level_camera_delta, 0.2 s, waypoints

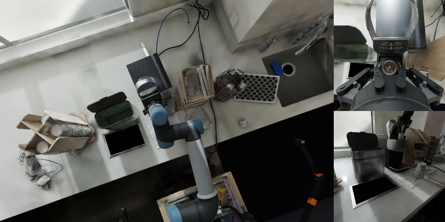R -73 1175 167, -14 94 31, 91 1 41, 46. Camera 1531, 0 99 11, 100 0 0

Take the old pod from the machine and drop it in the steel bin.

R502478480501500500496
